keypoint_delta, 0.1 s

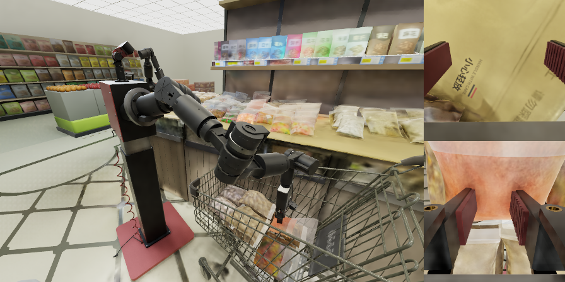R 326 657 549, 9 100 4, -61 9 -78, 30. L -398 209 1510, 24 96 16, -4 17 -98, 86. Camera 360, 0 40 91, 100 0 0

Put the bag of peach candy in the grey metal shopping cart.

R500505501482502475520497522 L500500500
